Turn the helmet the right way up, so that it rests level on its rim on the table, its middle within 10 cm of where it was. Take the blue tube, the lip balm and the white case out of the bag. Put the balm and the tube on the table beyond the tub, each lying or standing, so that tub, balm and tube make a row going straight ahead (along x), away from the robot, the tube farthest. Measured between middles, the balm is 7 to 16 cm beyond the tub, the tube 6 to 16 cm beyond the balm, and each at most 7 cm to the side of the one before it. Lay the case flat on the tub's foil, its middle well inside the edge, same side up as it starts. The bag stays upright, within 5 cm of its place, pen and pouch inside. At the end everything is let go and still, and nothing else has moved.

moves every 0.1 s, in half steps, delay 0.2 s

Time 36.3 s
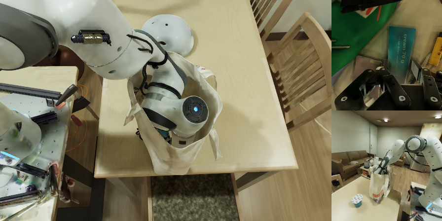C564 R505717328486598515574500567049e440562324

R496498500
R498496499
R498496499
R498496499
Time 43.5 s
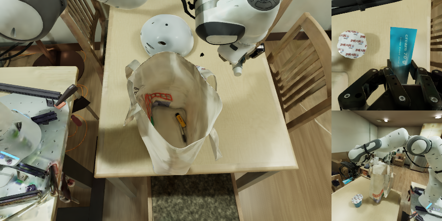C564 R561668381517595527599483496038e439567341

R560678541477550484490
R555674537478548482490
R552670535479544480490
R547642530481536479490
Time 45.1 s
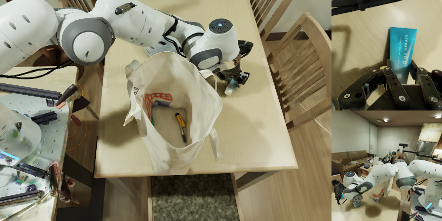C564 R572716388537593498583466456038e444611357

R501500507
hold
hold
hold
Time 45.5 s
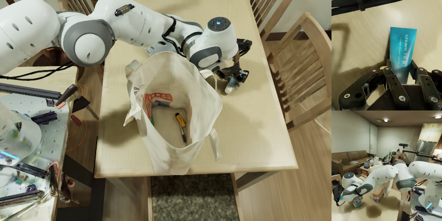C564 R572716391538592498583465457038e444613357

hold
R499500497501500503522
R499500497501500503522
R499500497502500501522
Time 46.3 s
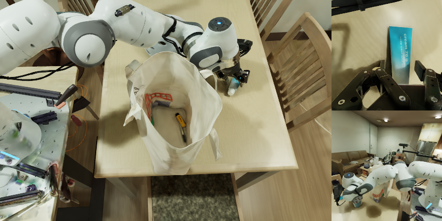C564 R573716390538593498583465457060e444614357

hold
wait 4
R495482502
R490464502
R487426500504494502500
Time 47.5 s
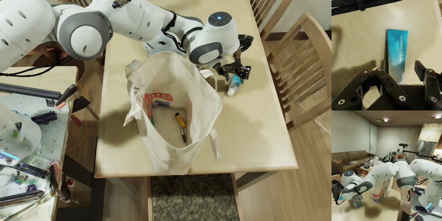C564 R573706391539592500584464460060e443603357

R470316471526450502500
R458320463525448499493
R448326456526446497493
R436334448522448496500
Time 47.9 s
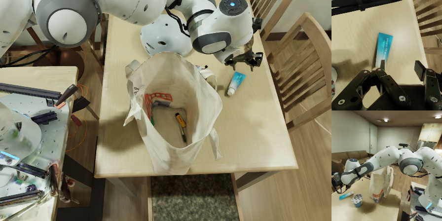C564 R573680388536592517592468477058e442582350

R427340441520448496500
R416346431515448496493
R408350425513450496493
R401356421509454496495
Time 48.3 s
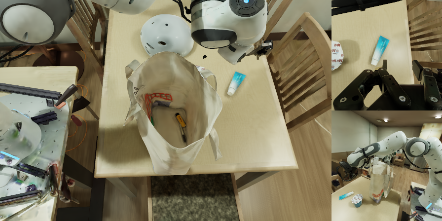C564 R568657380532588534594467498051e437562337

R394362416506456496500
R386372414500458500494
R383380412496460500494
R375394406488462501500
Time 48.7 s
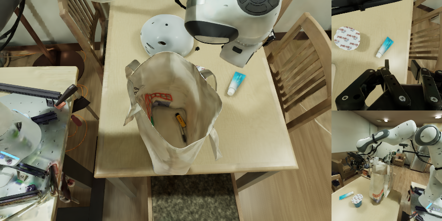C564 R556638369524587542592466519044e427548327

R369408399480464504500
R359432394472464506500
R354448389467466508500
R350472389462468510500
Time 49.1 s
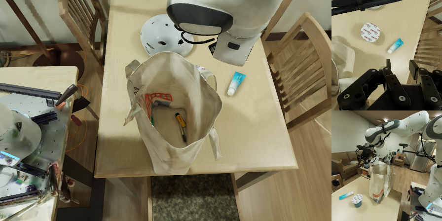C564 R540624357514591539587470538040e414537322

R347488390461468512500
R352502397460470513500
R359508403462472514500
R385508418470478512500
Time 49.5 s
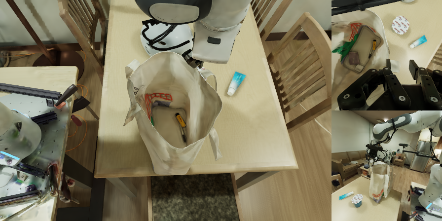C564 R519622343502598521581487557040e401531319

R410506435476482508500
R443500458487488504500
R469494473493494501500
R486490484
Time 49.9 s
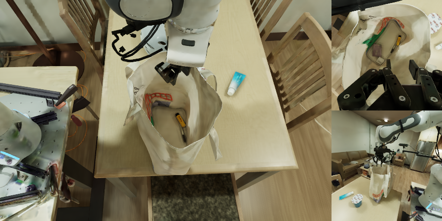C564 R504625333494600506576501565040e393528318

R494488486
R497486487
R497486487
R499488488
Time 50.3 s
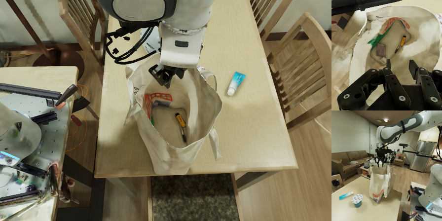C564 R502625333493600505575502566040e391528318

R498490490
R499496493
hold
hold
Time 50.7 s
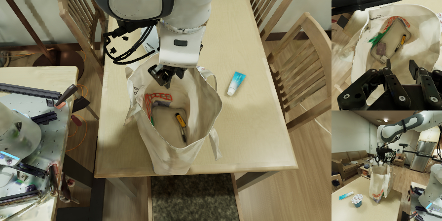C564 R502623331494600505575501566040e390528318

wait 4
R498520504496506503500
R495538506493512505500
R489570513490522511500
R490596520487530513500
R494614521493528514500
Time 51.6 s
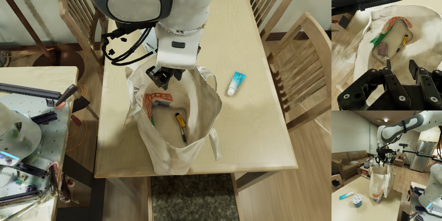C564 R500626331492600503577505564040e391528318

R500622522497522514500
R505620521508512515500
R510614521515506514500
R515604523525498513500
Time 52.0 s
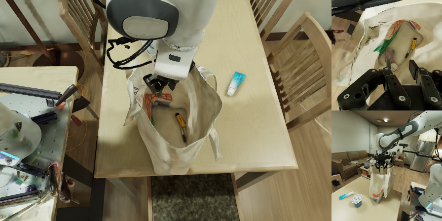C564 R496642333482598500581515557040e398530319

R520598519532490512500
R526590515537482512500
R530586515538480510500
R535578515536480509500
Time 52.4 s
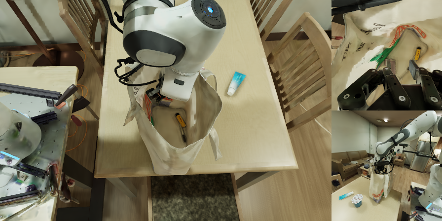C564 R495657335474596510577515562040e408534320

R536574518531480509500
R534568521528482507500
R530564524526484506500
R527562527524488505500
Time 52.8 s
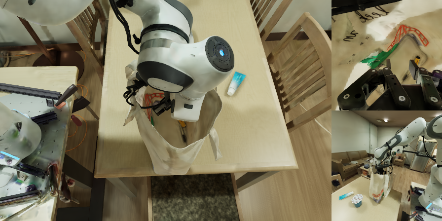C564 R496668335468593519568509573040e418539320

R525562526522490504500
R522562527520494501500
R521562529519498498500
R524564532516504495500
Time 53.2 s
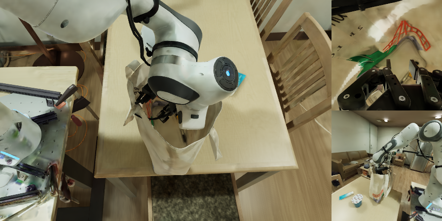C564 R497677336463590523561505579040e425544319

R526566533515508492500
R528568534515512492500
R525572535516516490500
R525574535516520490500
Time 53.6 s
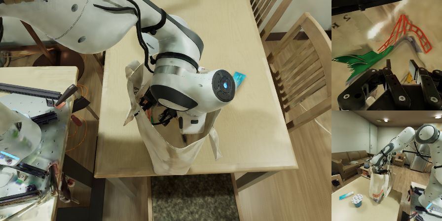C564 R498685340465589527561500579040e429548319

R522574536516524490500
R524574537518532491500
R525576539520538492500
R522572536520542492500
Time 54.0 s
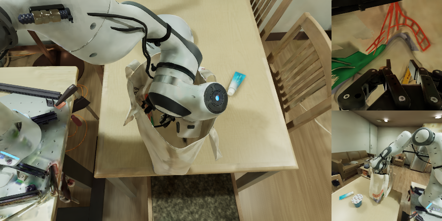C564 R500695344471589535567493574040e434552318

R520570532520544492500
R515550523514532494500
R512530513511522496500
R513514509506514496500
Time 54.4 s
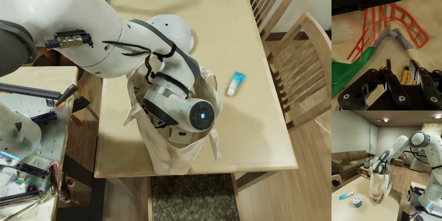C564 R501704349480586547578485560040e437556317

R514504507504512497500
R514502507504510497500
R513502506504510497500
R509504504504508497500
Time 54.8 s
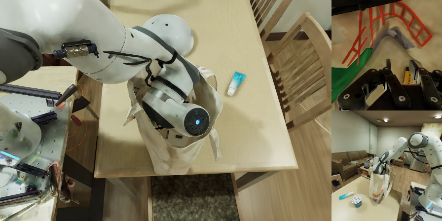C564 R501706349482586548580484558040e438558316

R506506501
R500506500
R500506500
hold
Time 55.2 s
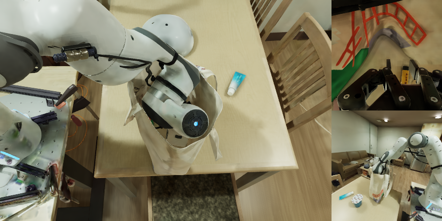C564 R503706349484585550582483554040e438558315

hold
hold
hold
hold
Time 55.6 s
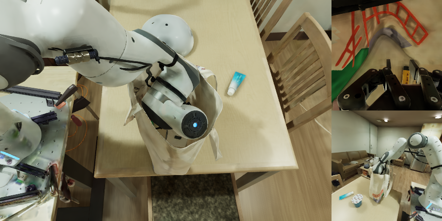C564 R502706350484585550582483555040e439559314

R504506511503512504500
R507516521508526506500
R510524525510540507500
R511532523511548510500
R511534514508550511500
R513532509508552511500
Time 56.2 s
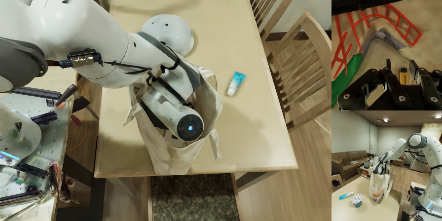C564 R504709353492582556590482540040e440560314

R518528504506552510500
R519528503506552510500
R513522502504536509500
R505518503501522507500
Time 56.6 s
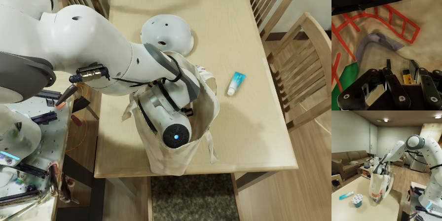C564 R507712354504579561597483515040e442563311

R501510503499512506500
R503506504500506504500
R503504504
R503504504
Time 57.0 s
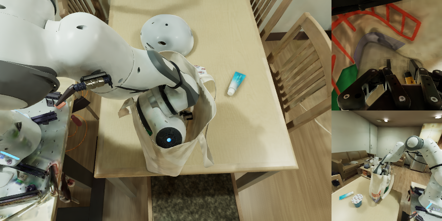C564 R507714354507579561599485507040e442564310

R503504504
R503502504
R504502502
hold
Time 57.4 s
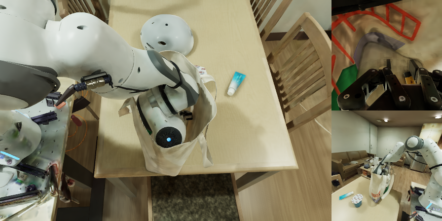C564 R507714354507579561599487506040e442564310

hold
hold
hold
hold
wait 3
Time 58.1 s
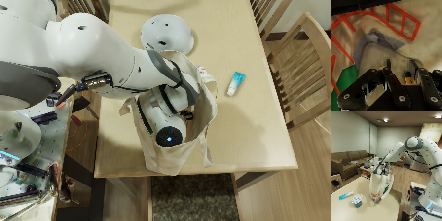C564 R508714355507579561599487506040e443564310

hold
R503500499501508503500
R505500498504516504500
R510500498506524505500
R513498497506528505500
R514496494501530503500
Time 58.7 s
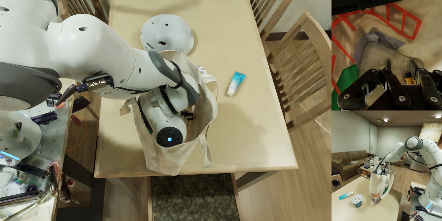C564 R508715354508579561599488502040e443565310

R513496491493528501500
R508496493494520499500
R502496496496514500500
R496496498498508499500
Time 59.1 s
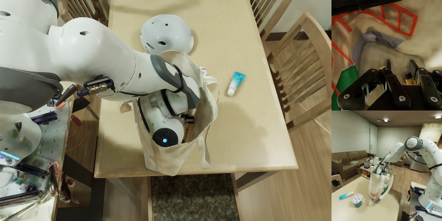C564 R511715353514579559599489490040e443565309

R494496499498506499500
R494496499
R493496501
R491496500
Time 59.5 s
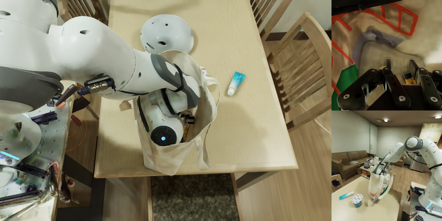C564 R511715353516580558599489488040e443565309

R491496500
R491496500
R491496500
R491496500
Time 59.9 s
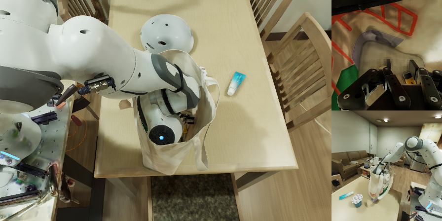C564 R511715353517580558598489485040e443565310

R491496500
R494496499
R498496499
R501496498
